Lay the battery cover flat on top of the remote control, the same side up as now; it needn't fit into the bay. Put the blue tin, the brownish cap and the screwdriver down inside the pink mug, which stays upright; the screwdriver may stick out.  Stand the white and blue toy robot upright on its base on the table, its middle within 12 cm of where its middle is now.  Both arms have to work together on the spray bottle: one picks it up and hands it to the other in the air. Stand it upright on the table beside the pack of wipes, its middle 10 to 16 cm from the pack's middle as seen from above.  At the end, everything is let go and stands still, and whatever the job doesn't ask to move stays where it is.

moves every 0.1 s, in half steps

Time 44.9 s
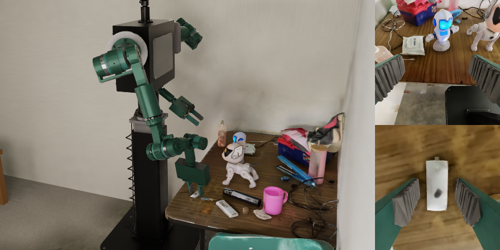C520 R511730655514597522585500447044e473641576 L520680763578558475469499405082e469626851 E500548

R500504500
R500504500
R500504500
hold
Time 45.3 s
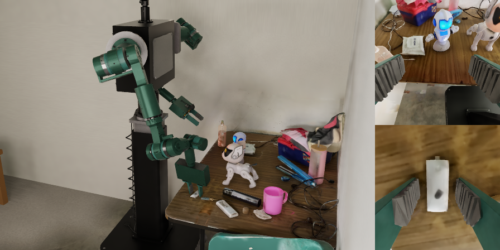C520 R511731655514597522585500447044e473641577 L520680763578558475469499405082e469626851 E500548

R502502499
R500500500
hold
hold
R499498498
R499496498
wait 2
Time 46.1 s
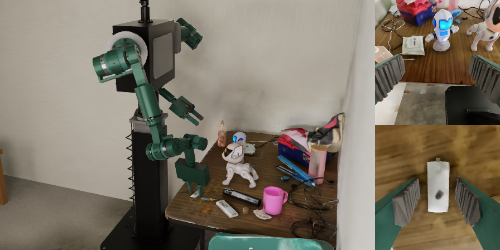C520 R511730656514596522585500447044e473641577 L520680763578558475469499405082e469626851 E500548

hold
hold
R500498500500500500471
R500500500500500500471
R500500500500500500479
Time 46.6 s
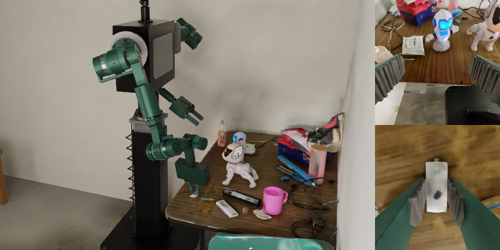C520 R511730656514596522585500447026e473641576 L520680763578558475469499405082e469626851 E500548

R500498500500500500489
R500500500500500500489
R500500500500500500489
R500482500500492500490
R500462500500484500490
R510446493500472500490
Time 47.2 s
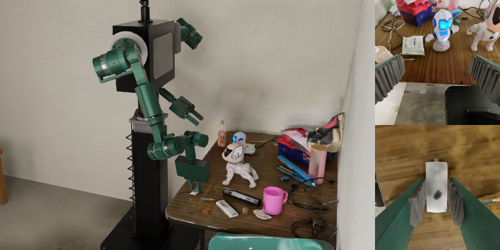C520 R511727655513596523587500451026e474640575 L520680763578558475469499405082e469626851 E500548

R517438482500462500490
R539456458500458500490
R554478440500458500490
R571492420499456498490
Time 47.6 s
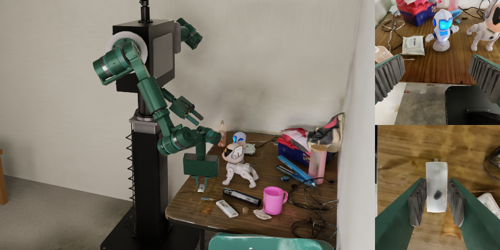C520 R519718646503597525599500486026e485631566 L520680763578558475469499405082e469626851 E500548

R579498412500450500490
R584500408500450500490
R583498412500452500490
R572498422500458500490
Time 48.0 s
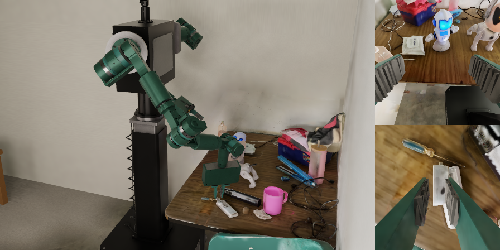C520 R536718626494597524597500524019e493622562 L520680763578558475469499405082e469626851 E500548

R561498434500464500494
R543498457500476500500
R527498472500484500500
R500500500500500500500
